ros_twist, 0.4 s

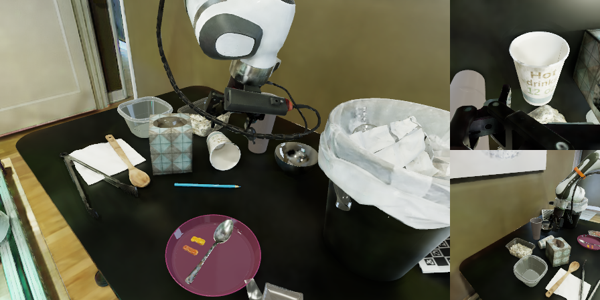R 567 -27 135, 4 35 -94, -85 50 15, 88. Camera 119 -501 492, 57 61 -55, 75 -66 4

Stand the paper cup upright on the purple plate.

twist: {linear: {x: 0.017, y: 0.028, z: -0.031}, angular: {x: 0.03, y: -0.02, z: 0.05}}
gripper: {position: 0.088}
